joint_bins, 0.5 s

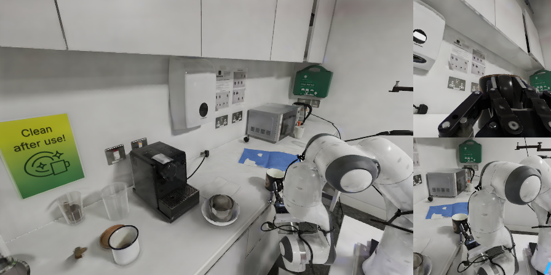R joints 37 48 -3 -139 -92 51 8, 438 -20 66, 52 -55 65, -74 -67 3, 31. Camera 187 778 602, 63 -69 -36, -74 -68 0

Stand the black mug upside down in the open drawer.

127 127 129 127 127 128 128 0
